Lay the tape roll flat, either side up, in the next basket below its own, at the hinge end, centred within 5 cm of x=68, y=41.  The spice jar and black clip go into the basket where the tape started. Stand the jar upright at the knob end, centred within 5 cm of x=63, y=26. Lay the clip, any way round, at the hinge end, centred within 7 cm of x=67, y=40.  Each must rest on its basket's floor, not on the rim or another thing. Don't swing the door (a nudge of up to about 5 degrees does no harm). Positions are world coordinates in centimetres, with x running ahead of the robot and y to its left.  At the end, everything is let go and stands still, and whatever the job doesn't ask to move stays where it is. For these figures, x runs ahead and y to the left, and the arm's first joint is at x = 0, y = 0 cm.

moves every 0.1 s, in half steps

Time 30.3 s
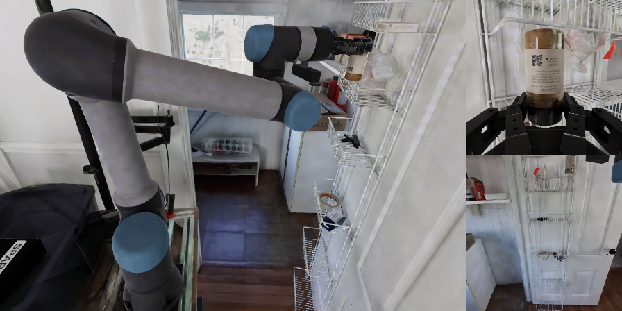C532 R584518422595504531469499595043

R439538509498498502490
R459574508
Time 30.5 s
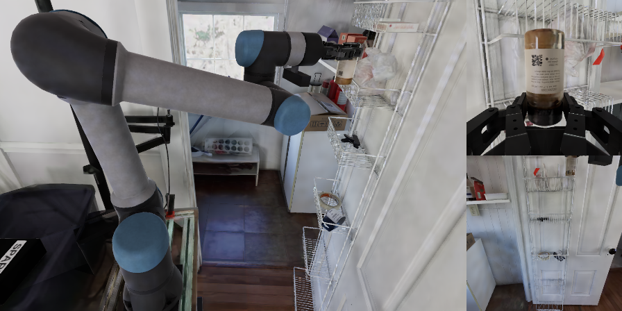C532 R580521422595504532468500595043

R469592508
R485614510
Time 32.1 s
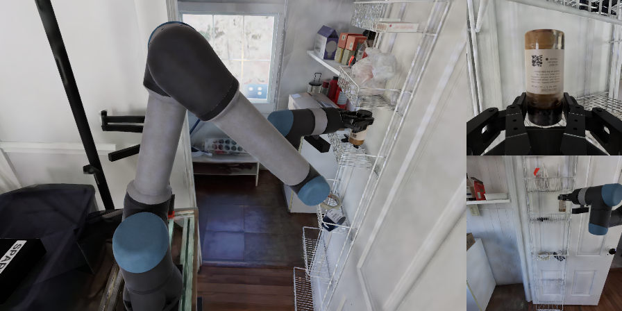C532 R604569423595505532468500595043

R516534496
R504538497500500502490
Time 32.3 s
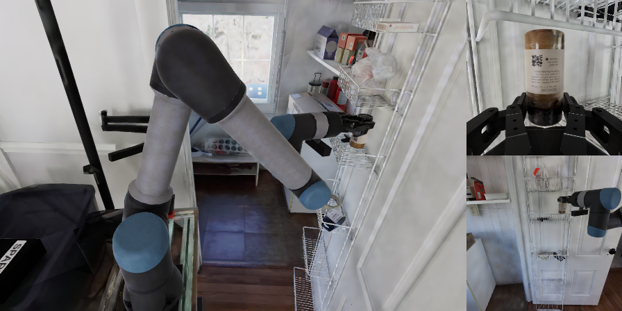C532 R605572422595505532468500595043

R502540498
R500542498
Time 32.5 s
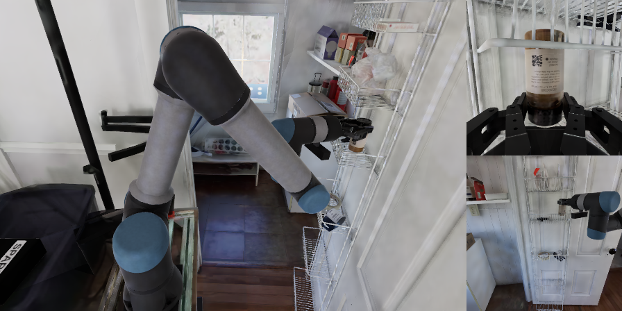C532 R605575422594506532468499595043

R502542498
R502540498498500502490
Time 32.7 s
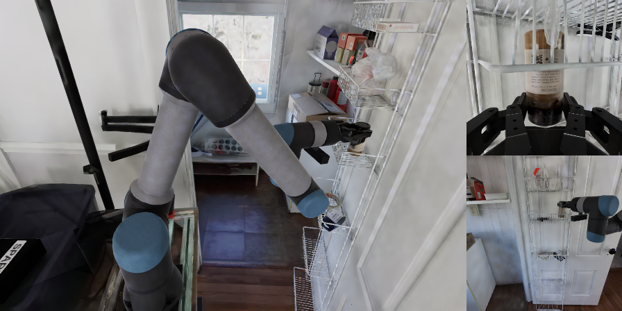C532 R605579422594506532468499595043

R502538498
R500528498
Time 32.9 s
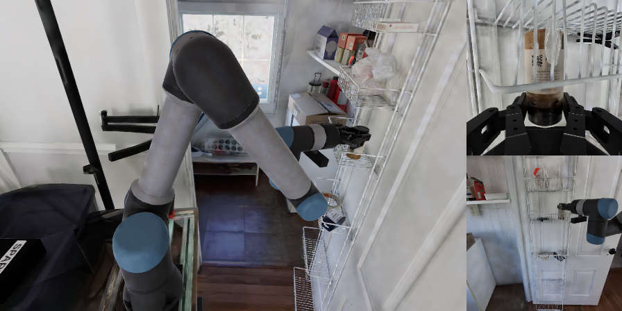C532 R605582422594507532468500595043

R500520498
R499510496
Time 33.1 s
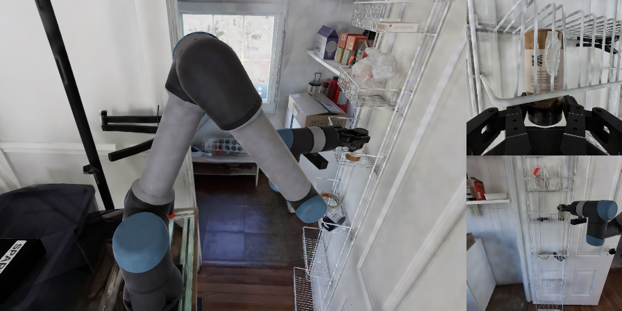C532 R605583422594507532468500595043

R499506496
R500504498
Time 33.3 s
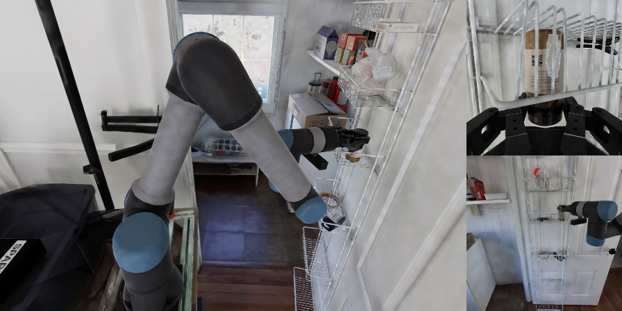C532 R605584422594507532468500595043

hold
hold
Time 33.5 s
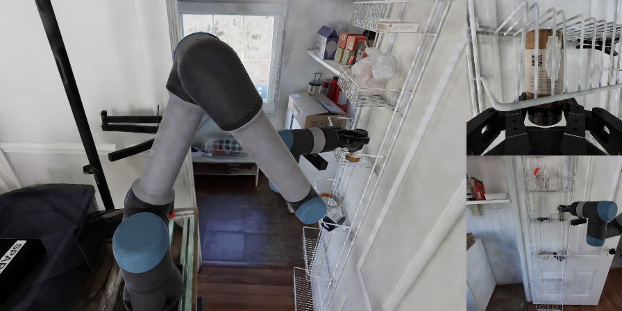C532 R605584422594507532468500595043

hold
R500500498500500500523
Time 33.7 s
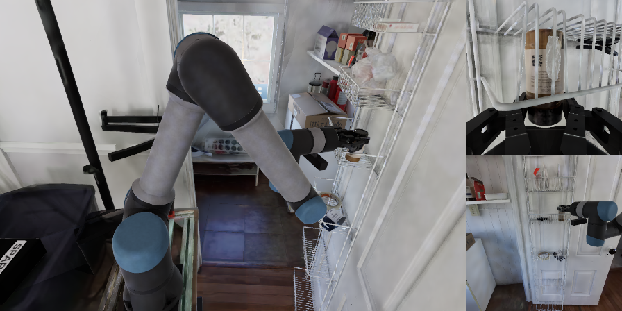C532 R605584422594507532468500595043

R500500498500500500523
R489498495500500500523
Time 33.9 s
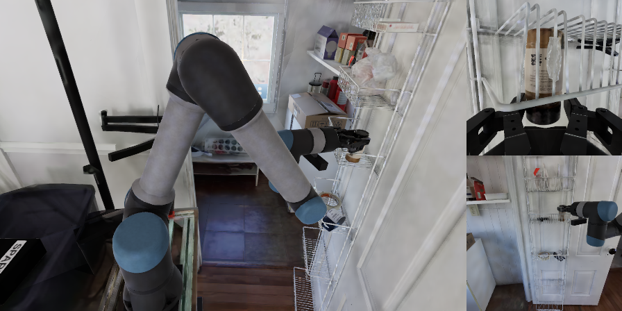C532 R605584422594507532468500595056

R479496493500500500517
R460494485
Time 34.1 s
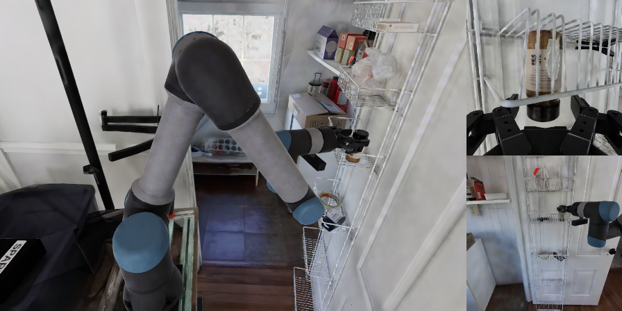C532 R602584421594507532468500595066

R447492481
R434488477
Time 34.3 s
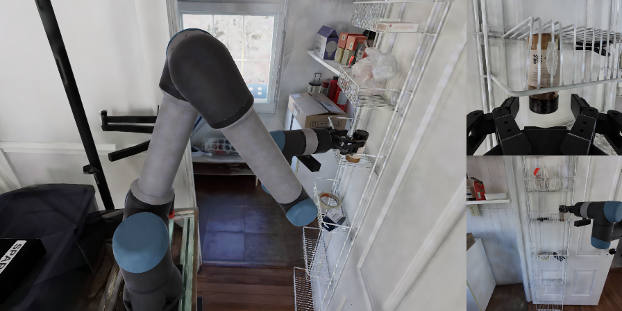C532 R597584420594507532468500595066

R428486478
R419482473
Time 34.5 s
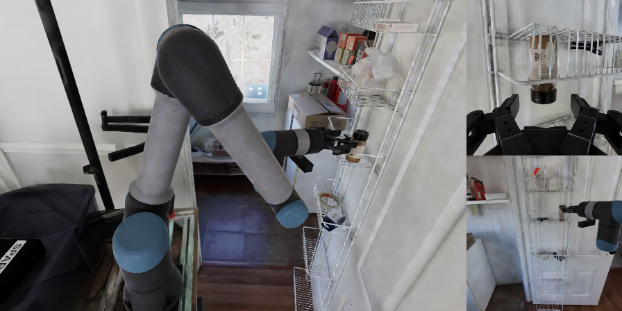C532 R591583418594508532468500595066

R411480472
R424480474
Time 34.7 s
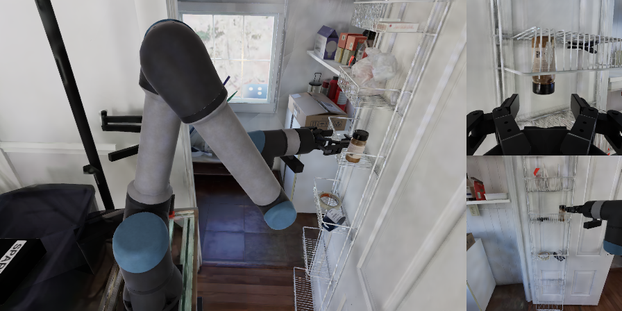C532 R583582415594508532468500595066

R439484480
R470490488
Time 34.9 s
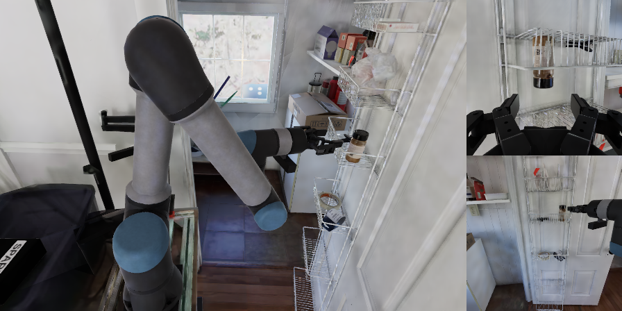C532 R578581413594507532468500595066

R485492494
R500494500
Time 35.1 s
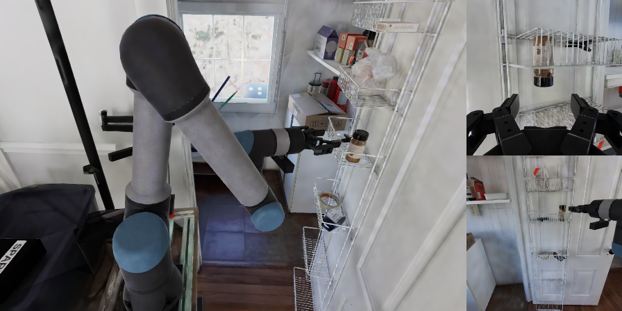C532 R577580413594507532468500595066

R500496500
hold
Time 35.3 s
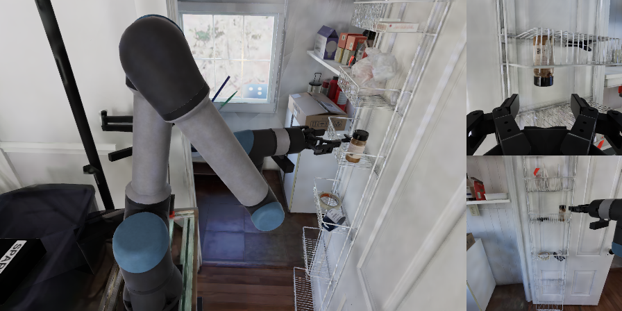C532 R577580413594507532468500595066

hold
hold
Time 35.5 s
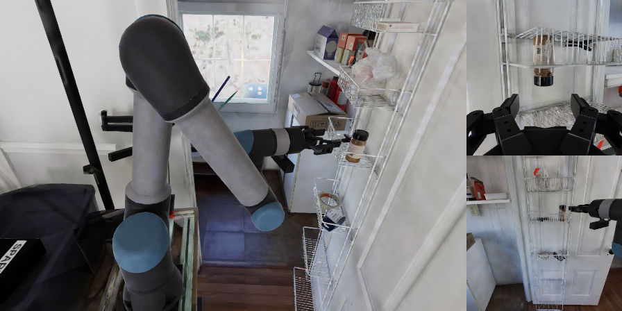C532 R577580413594507532468500595066

hold
hold
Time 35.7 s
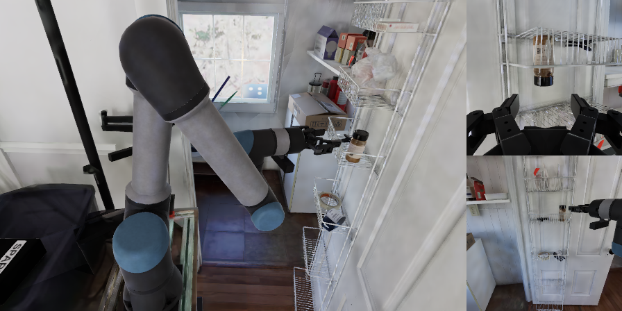C532 R577580413594507532468500595066

hold
hold
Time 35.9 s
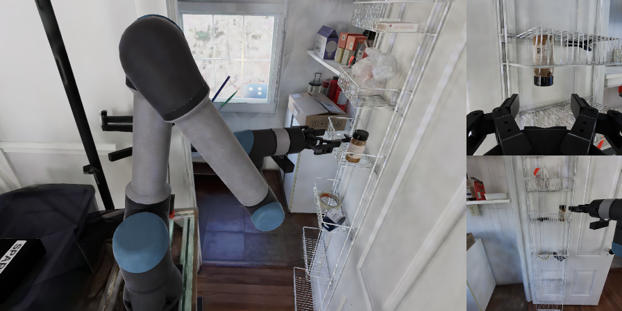C532 R577580413594507532468500595066

hold
hold
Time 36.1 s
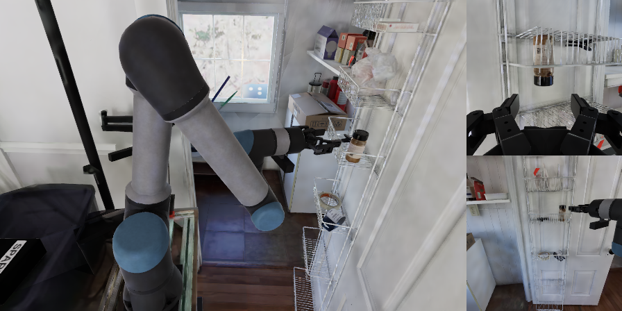C532 R577580413594507532468500595066

hold
hold
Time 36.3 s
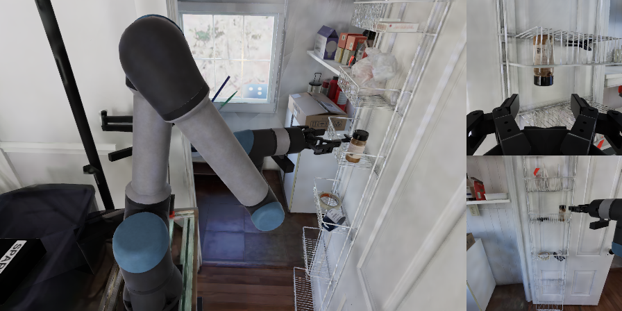C532 R577580413594507532468500595066

done
